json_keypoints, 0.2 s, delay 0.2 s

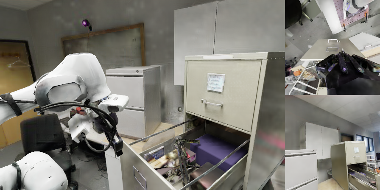R 162 -246 451, 21 -11 -97, 41 91 -1, 10. Camera -150 -576 768, 80 55 -25, 56 -83 -4
{"arm": {"points": [137.0, -233.4, 567.9, 155.5, -260.0, 451.4, 167.9, -232.6, 451.0]}}

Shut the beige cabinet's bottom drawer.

{"arm": {"points": [140.1, -230.5, 532.6, 161.5, -254.9, 416.1, 172.5, -227.4, 416.1]}}
